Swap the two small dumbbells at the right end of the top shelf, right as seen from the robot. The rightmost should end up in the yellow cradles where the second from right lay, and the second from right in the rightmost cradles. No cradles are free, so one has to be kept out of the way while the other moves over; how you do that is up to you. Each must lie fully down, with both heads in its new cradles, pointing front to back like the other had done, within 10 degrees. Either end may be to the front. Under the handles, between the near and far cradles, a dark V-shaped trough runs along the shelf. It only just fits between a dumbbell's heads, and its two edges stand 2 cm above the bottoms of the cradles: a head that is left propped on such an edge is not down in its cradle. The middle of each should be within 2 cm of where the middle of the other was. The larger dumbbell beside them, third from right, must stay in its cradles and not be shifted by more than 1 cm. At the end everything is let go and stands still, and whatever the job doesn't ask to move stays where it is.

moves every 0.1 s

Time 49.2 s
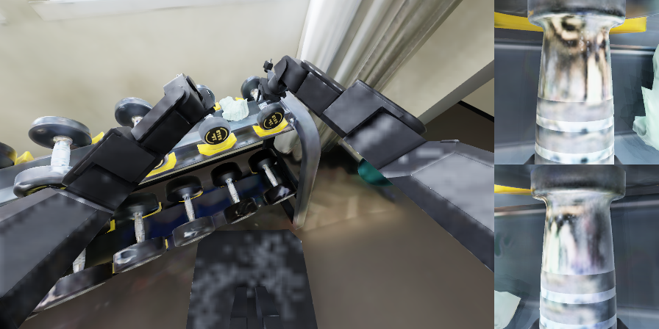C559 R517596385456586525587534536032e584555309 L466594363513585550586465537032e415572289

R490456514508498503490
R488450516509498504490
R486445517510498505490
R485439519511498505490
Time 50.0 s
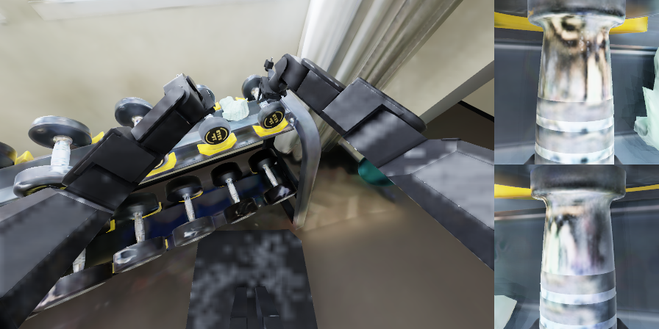C559 R517595386457587525587533535032e583554310 L466594363513585550586465537032e415572289

R479429518513497507490
R478431516513496507490
R478433515513496507490
R478433515512496507490
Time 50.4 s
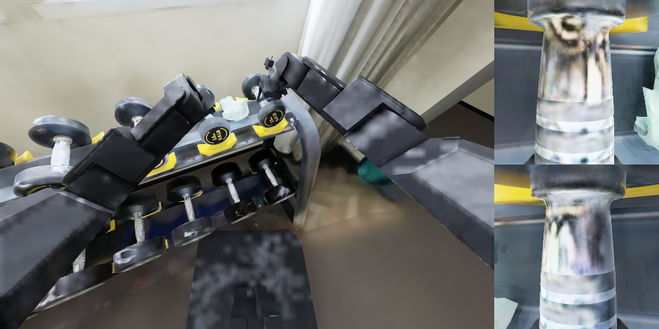C559 R517594387456586526587533535032e583554310 L466594363513585550586465537032e415572289

R479433515512496506490
R479433515512496506490
R479430517513497507490
R479431517513497506490
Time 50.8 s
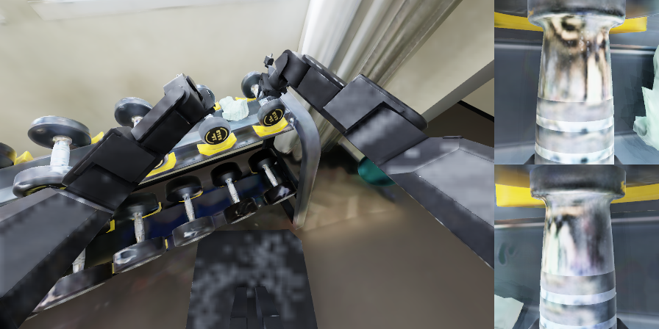C559 R517593387456586526587534536032e583553310 L466594363513585550586465537032e415572289

R479431517513497506490
R480431517513497506490
R481432517513497506490
R481432517513497506490
R482432517513497506490
R482432517513497506490
R482432517513497506490
R482432517513497506490
R482432517513497506490
R482433517513497506490
R482433517513497506490
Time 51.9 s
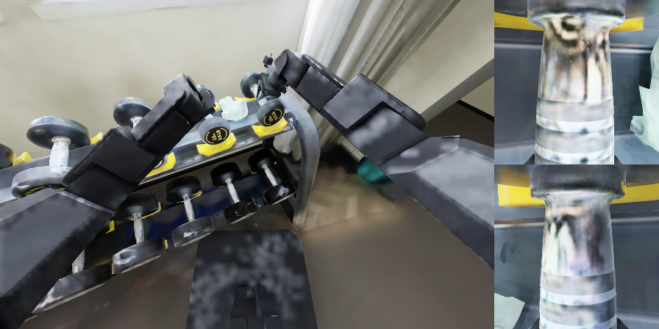C559 R516592387456586526587534537032e583553311 L466594363513585550586465537032e415572289

R482433517513498506490
R500500500500500500490
hold
R499496501
R497486504
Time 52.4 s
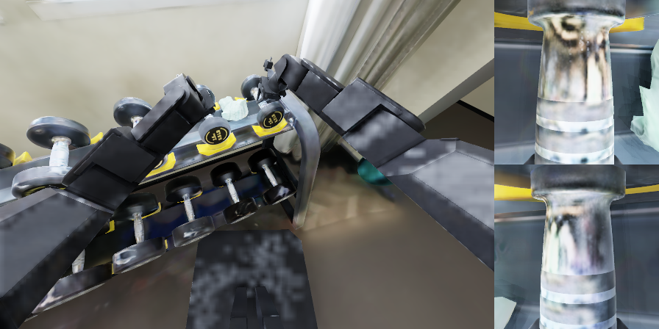C559 R517595386456586525587534536032e583555310 L466594363513585550586465537032e415572289

R497485504
R497485504
R496480505503499501490
R495475506504499501490
R495473506504499502490
R494471507505499502490
R494471507505499502490
R494471507505499502490
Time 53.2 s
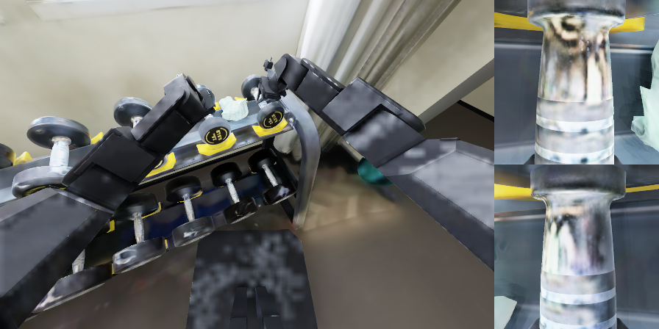C559 R517595386456586525587534535032e583554310 L466594363513585550586465537032e415572289

R493471507505498502490
R493472507505498502490
R494472508505498502490
R494472508505499502490
R494473508505499502490
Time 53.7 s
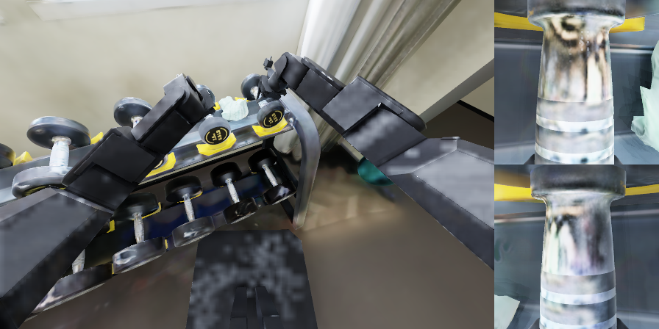C559 R517594386456586525587534536032e583554310 L466594363513585550586465537032e415572289

R494475506505499502490
R494477506504499502490
R495479505504499502490
R496482505503499502490
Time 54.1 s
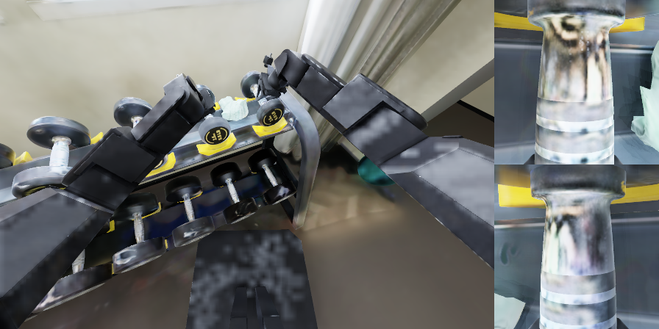C559 R516592387456586526587534537032e583553311 L466594363513585550586465537032e415572289

R496484504503499502490
R497484504503500501490
R497485504503500501490
R497485504503499501490
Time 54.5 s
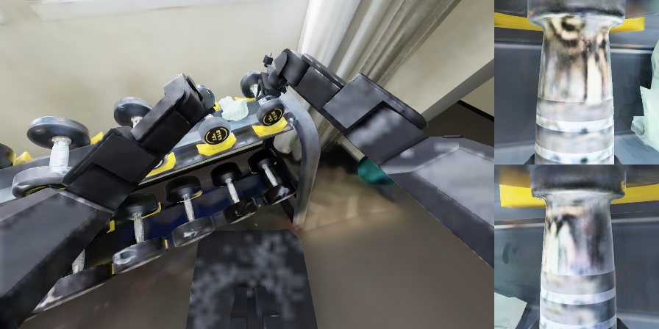C559 R516592387455586526587534537032e583553311 L466594363513585550586465537032e415572289

R496485504503499501490
R497485504503500501490
R497485505503500501490
R497485504503500501490
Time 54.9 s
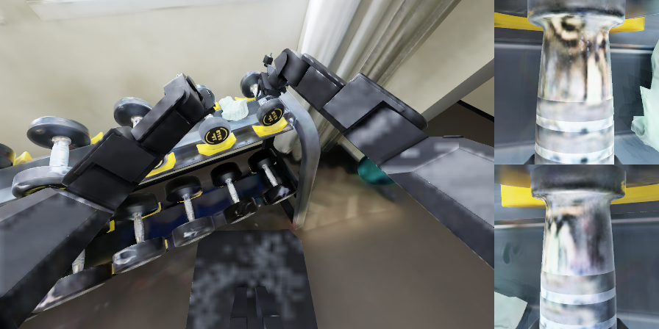C559 R516592387455586526587534537032e583553311 L466594363513585550586465537032e415572289

R497485504503499501490
R497485504503499501490
R497485504503500501490
R497486505
R497486504503499501490
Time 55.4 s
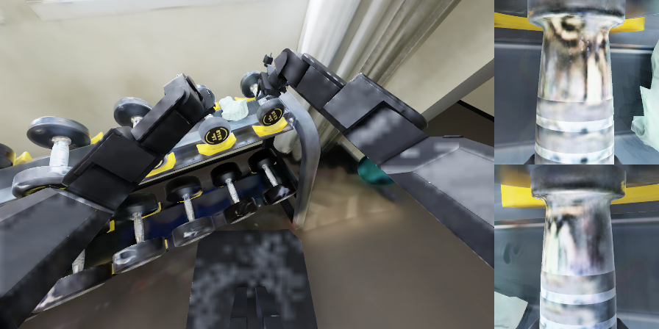C559 R516592387455586526587534537032e583553311 L466594363513585550586465537032e415572289

R497486504503499501490
R497486505
R498486505
R498486505
R498486505
R498483504 L500496500
R498479504 L500492500
